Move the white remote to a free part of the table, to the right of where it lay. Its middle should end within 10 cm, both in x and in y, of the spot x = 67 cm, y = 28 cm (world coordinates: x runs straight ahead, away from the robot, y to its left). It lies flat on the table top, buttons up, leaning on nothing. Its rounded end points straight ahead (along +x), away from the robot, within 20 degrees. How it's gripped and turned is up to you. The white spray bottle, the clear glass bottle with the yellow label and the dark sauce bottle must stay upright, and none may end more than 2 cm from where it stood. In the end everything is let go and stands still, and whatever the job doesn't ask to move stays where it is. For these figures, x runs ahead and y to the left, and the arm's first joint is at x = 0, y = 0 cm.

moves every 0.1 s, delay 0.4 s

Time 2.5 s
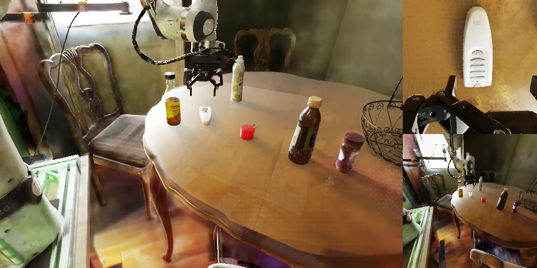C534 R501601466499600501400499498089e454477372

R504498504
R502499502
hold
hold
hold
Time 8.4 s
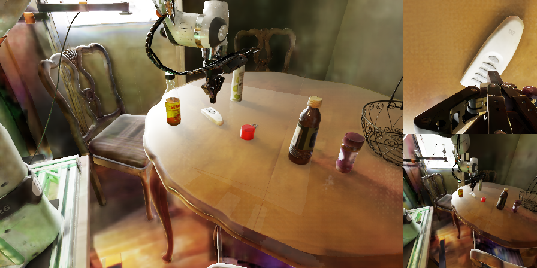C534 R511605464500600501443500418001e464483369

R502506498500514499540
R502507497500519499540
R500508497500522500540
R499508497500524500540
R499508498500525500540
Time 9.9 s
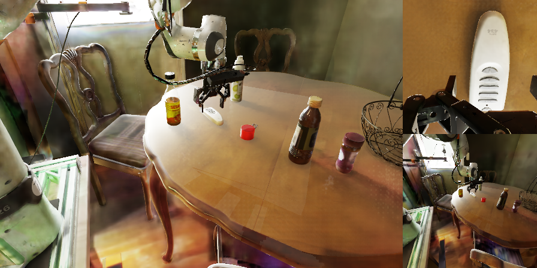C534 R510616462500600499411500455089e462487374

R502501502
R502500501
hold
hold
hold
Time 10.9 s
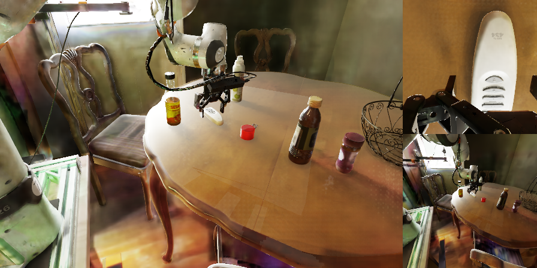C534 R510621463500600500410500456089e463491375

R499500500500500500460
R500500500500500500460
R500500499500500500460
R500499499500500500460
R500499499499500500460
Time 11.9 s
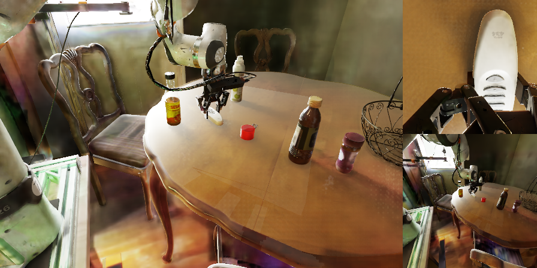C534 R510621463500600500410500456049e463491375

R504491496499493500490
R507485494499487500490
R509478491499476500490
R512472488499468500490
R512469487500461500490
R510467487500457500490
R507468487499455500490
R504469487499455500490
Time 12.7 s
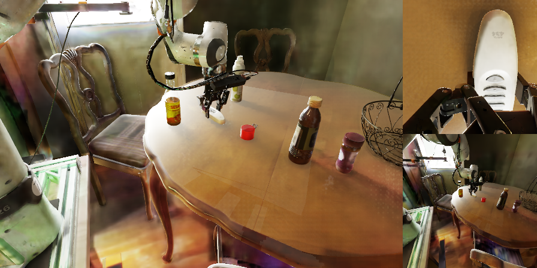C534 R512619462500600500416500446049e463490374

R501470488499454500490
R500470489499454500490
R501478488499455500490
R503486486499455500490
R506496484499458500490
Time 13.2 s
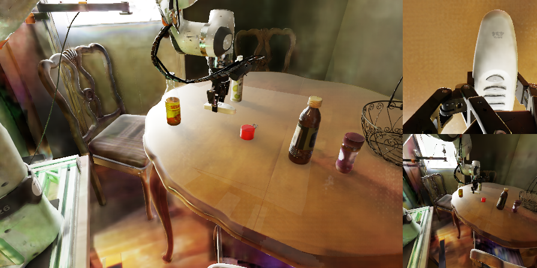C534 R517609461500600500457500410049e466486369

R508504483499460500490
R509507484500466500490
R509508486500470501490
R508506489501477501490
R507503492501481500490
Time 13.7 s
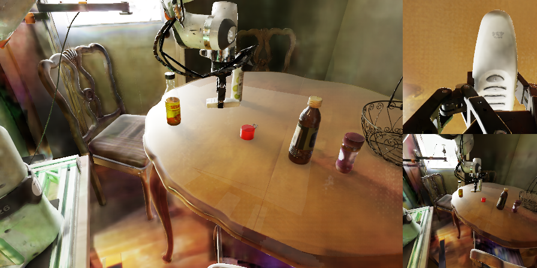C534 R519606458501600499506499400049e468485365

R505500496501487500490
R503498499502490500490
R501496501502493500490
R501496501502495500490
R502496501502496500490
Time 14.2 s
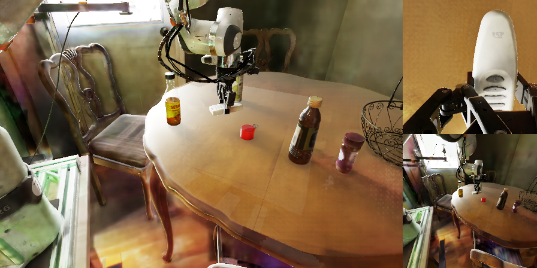C534 R522609453500600498530498405049e471487363

R502496501502496500490
R502497500501497500490
R501498499
hold
R498500500
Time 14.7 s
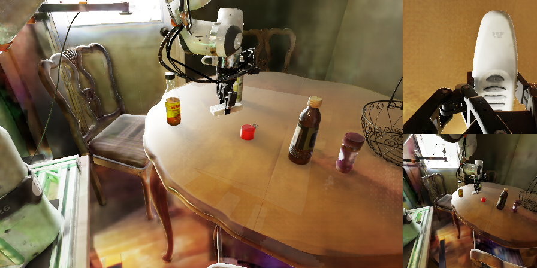C534 R522609454500600499535499406049e472487362

R497500500
R498500499
hold
hold
hold
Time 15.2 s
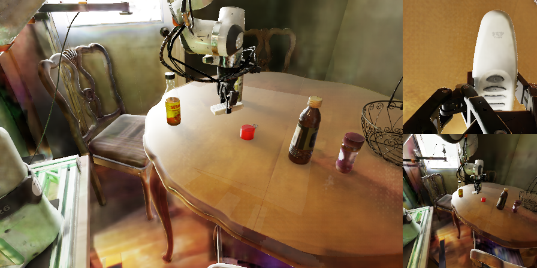C534 R523608454500600500537500407049e473487361

hold
R501502499
R501505499
R501513499
R501520499
R502526500
R503528502
R504526504
R505522506
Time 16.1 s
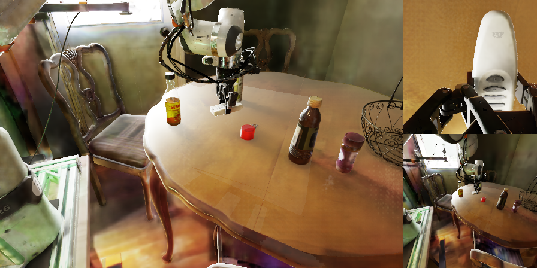C534 R522610453499600499537499407049e473488361

R506516507
R507512508502501497490
R507508509501501497490
R507506509501501497490
R507504508
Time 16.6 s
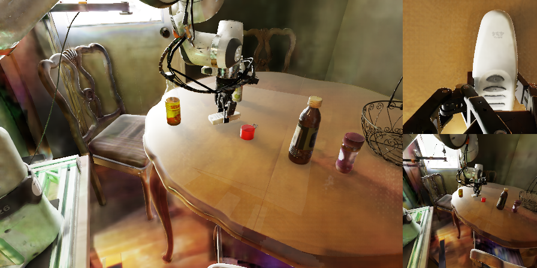C534 R521619451498600498538499407049e474491362

R507503508501502498490
R507503508501502498490
R507503508501502498490
R506503507
R504503506
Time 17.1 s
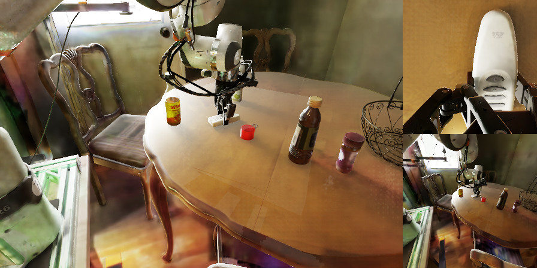C534 R520620451498600499538500408049e475493362

R502502503
hold
hold
hold
hold
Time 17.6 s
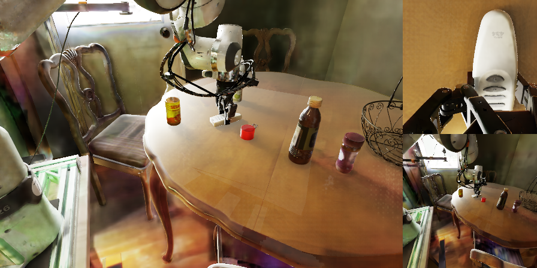C534 R522621453500600499537499407049e474494363

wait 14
R499500499500500500540
R498499499500500500540
R498499499500500500540
R498499500500500500533
R499494500500500500523
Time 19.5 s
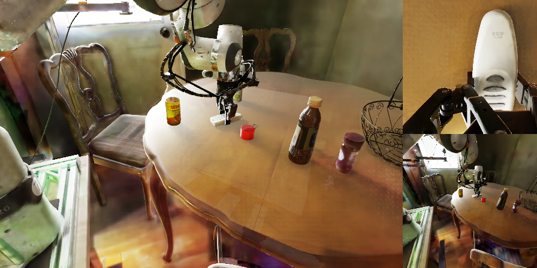C534 R523621454500600500536500407049e474494364

R499490501500500500514
R499472501500500500505
R498456501
R497441499
R495432496
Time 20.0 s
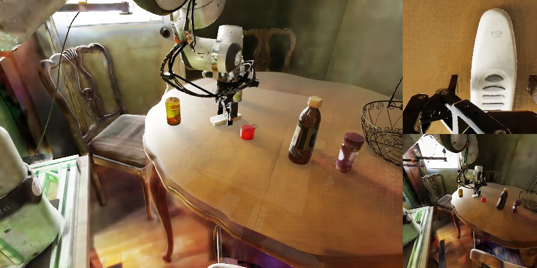C534 R523621453500600500536500407089e474493363

R494435493
R494442492498497501500
R494457492498497501500
R494469492498497501500
R494481493498497501500
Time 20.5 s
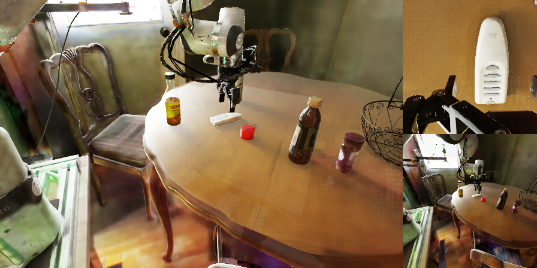C534 R524603456501600502534501406089e472486361

R494489493498497502500
R494493494498498502500
R495495495498498502500
R496495496498498502500
R496495496498498501500
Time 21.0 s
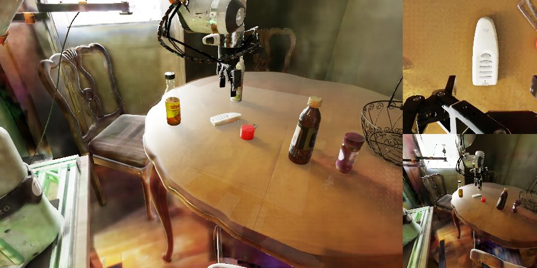C534 R524592455502600501535501406089e469479358

R496495496498498501500
R497495497
R498496498
R499497499
hold
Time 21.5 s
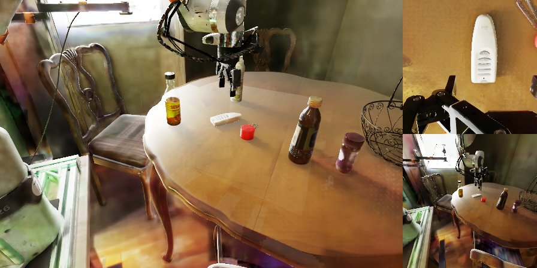C534 R523592454501600500535500406089e468478358

hold
hold
hold
hold
hold
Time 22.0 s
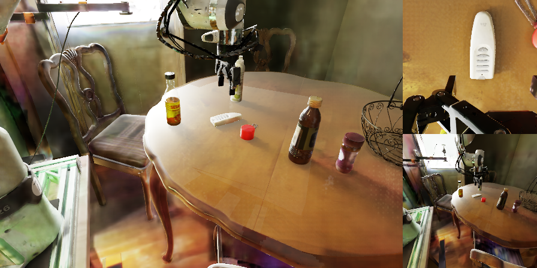C534 R522590453500600499536499407089e468478358

hold
hold
hold
hold
hold
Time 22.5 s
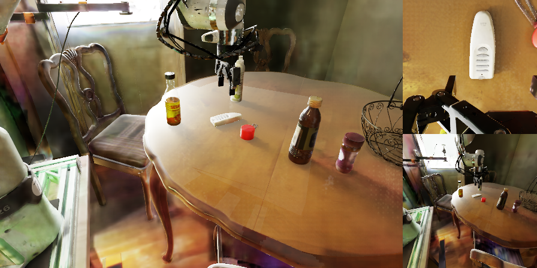C534 R522590453500600499536499407089e468478358

hold
hold
hold
hold
hold
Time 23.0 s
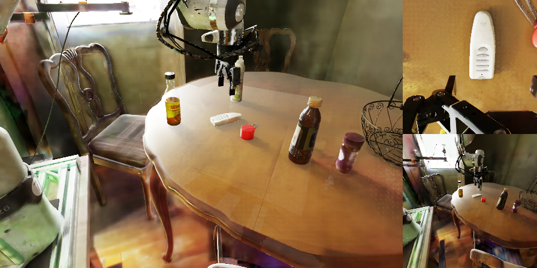C534 R522590453500600499536499407089e468478358

done
